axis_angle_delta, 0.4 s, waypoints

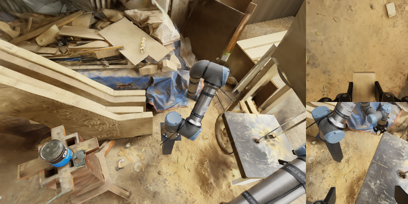R 429 -59 1005, -24 52 -82, 90 43 1, 87. L 360 615 338, 0 0 -100, 98 21 0, 34. Camera -155 -246 1698, 1 58 -82, 100 -2 0

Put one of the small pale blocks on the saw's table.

right position: 0.0 0.0 0.0; gripper: 8.8
left position: 0.3 -6.9 17.5; rotation: -0.05 0.17 -0.98 6.3; gripper: 0.0
